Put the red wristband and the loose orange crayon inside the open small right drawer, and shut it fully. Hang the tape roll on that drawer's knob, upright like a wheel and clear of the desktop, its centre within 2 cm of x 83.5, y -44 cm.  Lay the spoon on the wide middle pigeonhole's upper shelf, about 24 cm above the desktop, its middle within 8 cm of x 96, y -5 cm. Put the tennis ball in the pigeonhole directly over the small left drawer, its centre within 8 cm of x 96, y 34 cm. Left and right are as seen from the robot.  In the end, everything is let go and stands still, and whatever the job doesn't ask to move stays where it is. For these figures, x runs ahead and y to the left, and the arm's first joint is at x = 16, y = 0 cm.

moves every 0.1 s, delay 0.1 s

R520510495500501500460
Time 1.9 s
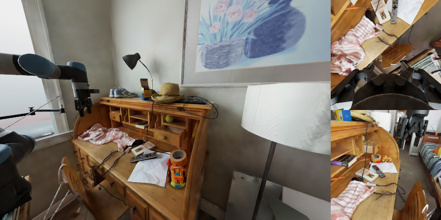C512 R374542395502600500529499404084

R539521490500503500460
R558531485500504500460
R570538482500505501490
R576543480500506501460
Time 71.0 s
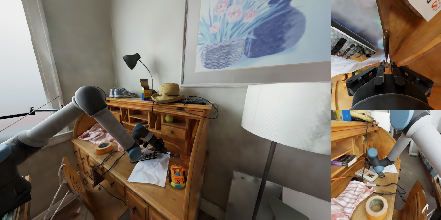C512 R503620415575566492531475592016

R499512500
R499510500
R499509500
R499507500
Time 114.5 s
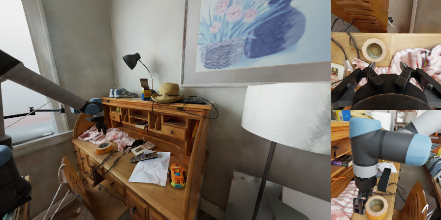C512 R360598440499600499414500550077

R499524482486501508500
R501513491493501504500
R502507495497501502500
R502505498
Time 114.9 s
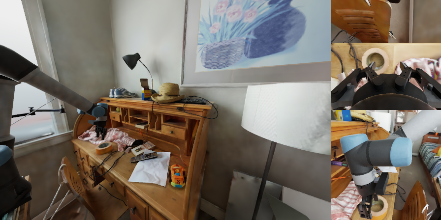C512 R359606434490598483414500551077

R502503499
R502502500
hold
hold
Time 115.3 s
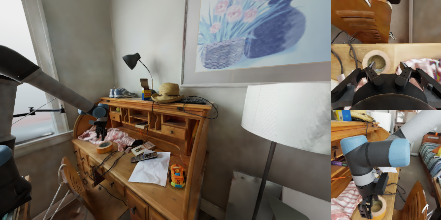C512 R360607434489598482414500552077

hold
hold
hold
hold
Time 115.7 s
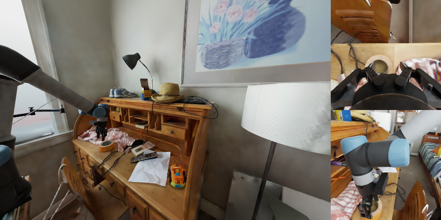C512 R360607434489598482415500552077

hold
R500503505500499500462
R501507509500499500462
R501511514500499500462
R502514518
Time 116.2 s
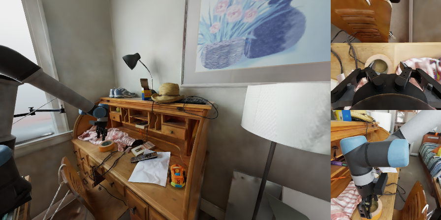C512 R360607435490598483414500552071

R502517519500499500476
R502519519500499500490
R501523515
R500527511
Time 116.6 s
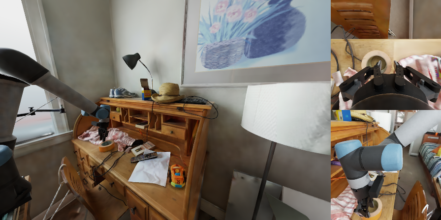C512 R361611439490598483414500551040

R499531507
R499533504
R498526502
R498519500
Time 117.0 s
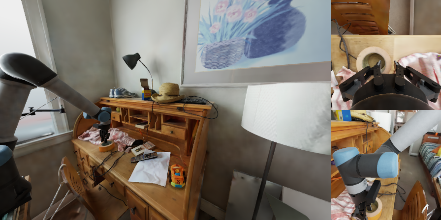C512 R361616441490598483414500551040

R497512499
R497508499
R497504498
R498502499
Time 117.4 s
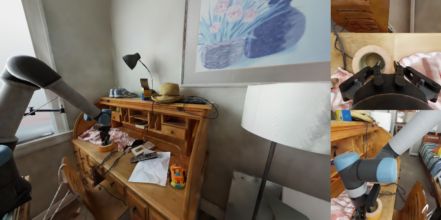C512 R361621442490598483414500551040

hold
hold
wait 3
R501498500
R501498501
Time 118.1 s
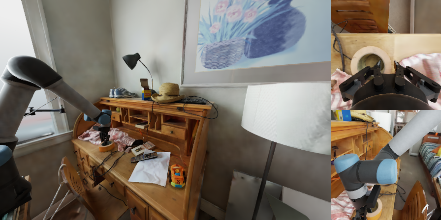C512 R361622441490598482414500551040

R501498501
R501498501
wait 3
R501499500500500500460
R501499500500500500460
R500499500500500500460
hold
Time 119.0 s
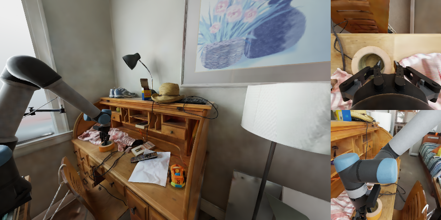C512 R361621441490598482414500551040

R500500500500500500473
R500500500500500500478
R500500500500500500478
R500476500500500500478
R501452500
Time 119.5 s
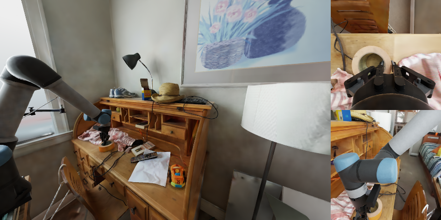C512 R361621441490598482414500551022

R511434495503500498490
R521423490506500496490
R540430480512500492490
R555439472517500489490
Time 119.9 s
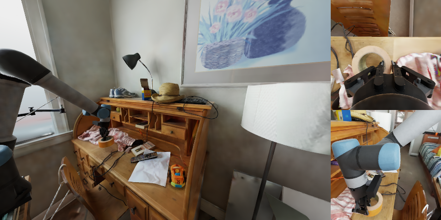C512 R363607441491598485414500551022

R567450465521500486490
R575458461524500485490
R579462458525501484490
R581465457526501484490
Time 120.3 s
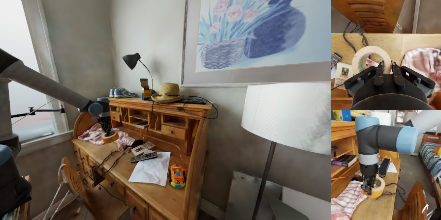C512 R375595435499600498414500551022

R582467457526500483490
R583469457526500483490
R585473458526500483490
R586476459527500482490
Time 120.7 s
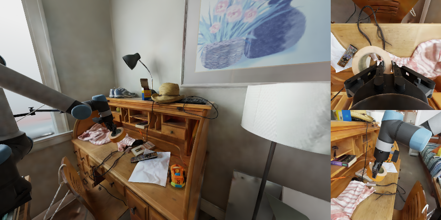C512 R398586425513596523414500551022

R588481460527500482490
R589485461528500482490
R590490463528500482490
R591495464528500482490
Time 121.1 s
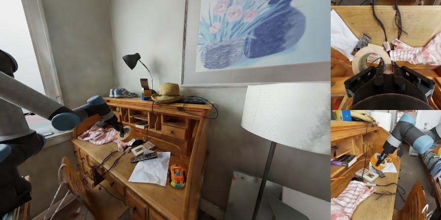C512 R419580416526586544414500551022

R591500465528500482490
R592503466528500482490
R591506467528500482490
R591507467528500482490
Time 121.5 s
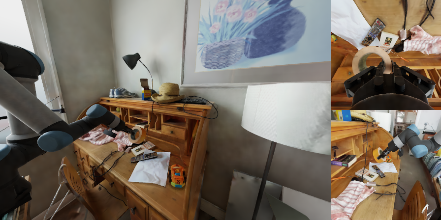C512 R442579409537568563414500551022

R592507467528500482490
R592508467528500482490
R592509476526500484490
R591511485524500485490
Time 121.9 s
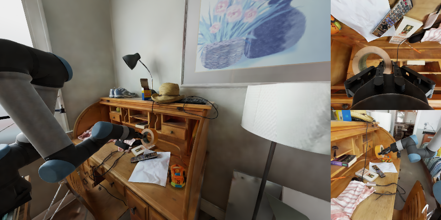C512 R465580402546545576414500552022

R586513507517500489490
R582516526512500493490
R560514527507500496490
R539511524504499499490
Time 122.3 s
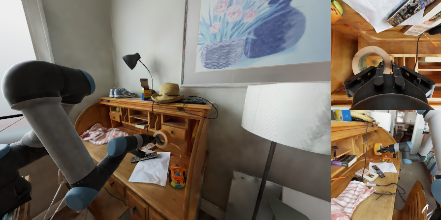C512 R487582402550528582415501552022

R521508516
R510505510
R504504506
R501504504
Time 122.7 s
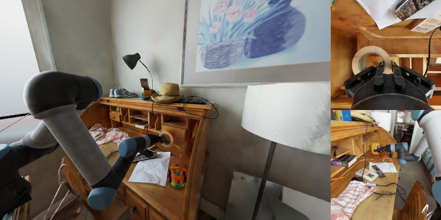C512 R494583406550525583414500552022

R499504503
R499503501
R499502500
hold
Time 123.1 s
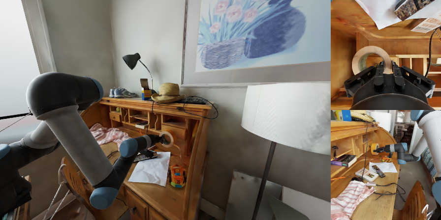C512 R494584407549525583414500551022

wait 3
R505499508499501499490
R510498517
R514498523
R515498526
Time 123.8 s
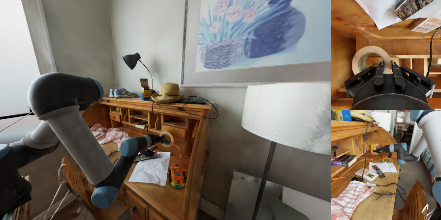C512 R495584409550526583414500552022

R514499523
R512501519
R509503514
R506505510
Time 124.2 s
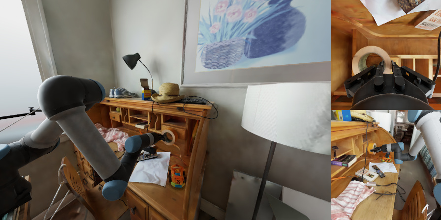C512 R498584414550526583414501552022

R504506506
R503507504
R502506502
R501504501
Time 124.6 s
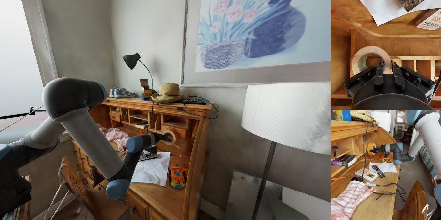C512 R499585416550526583414501552022

R501502501
hold
hold
hold
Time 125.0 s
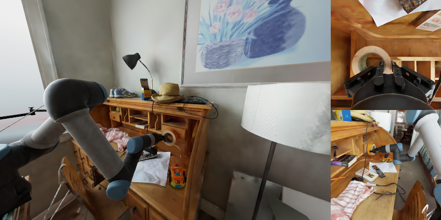C512 R499586416550526583414501552022

hold
R501501501
R500503501
R500503501
R500502501
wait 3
R499501500500500500520
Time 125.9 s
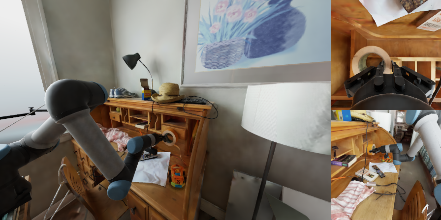C512 R499586416550525583415501552022

R499501500500500500520
R499501500500500500520
R499501500500500500520
R499501500500500500514
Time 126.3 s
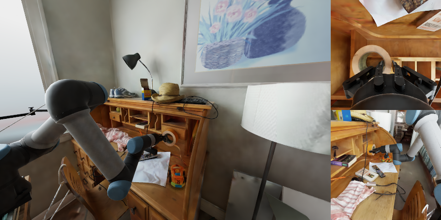C512 R499586416551525583415501552034

hold
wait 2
R494500490
R488498480
R480493469
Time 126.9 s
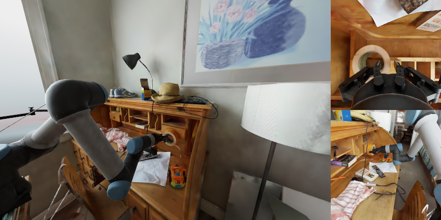C512 R499587416550525583415501552042

R474488460
R463476454
R454466450
R446458449
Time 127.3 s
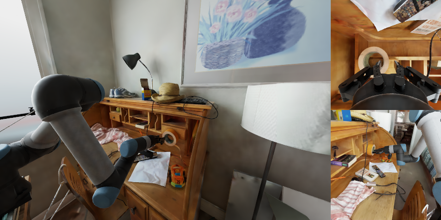C512 R493585408550526583414500552042

R441453449
R454462461
R468472473
R482482484
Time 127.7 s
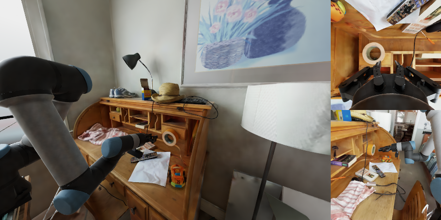C512 R480576396550526583414501552042

R492489491
R497493494
R499495496
R500496497
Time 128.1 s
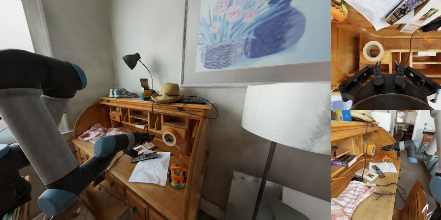C512 R477574394550525583414501552042

R501498498
hold
hold
hold
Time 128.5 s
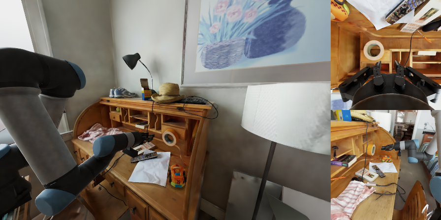C512 R477573393551525583415501552042

hold
hold
hold
hold
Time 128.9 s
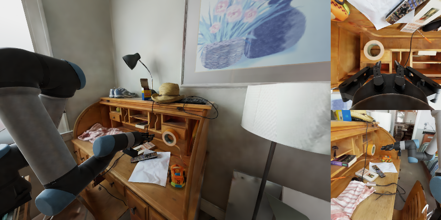C512 R477572393551525582415501552042

hold
hold
hold
hold
